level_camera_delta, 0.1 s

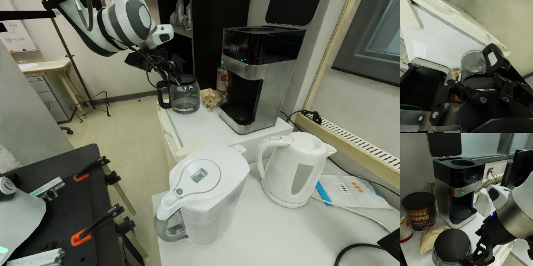R -121 249 688, 29 91 30, -75 2 66, 88. Camera 414, -1 61 79, 100 2 0

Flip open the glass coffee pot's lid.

R505510513503499500501
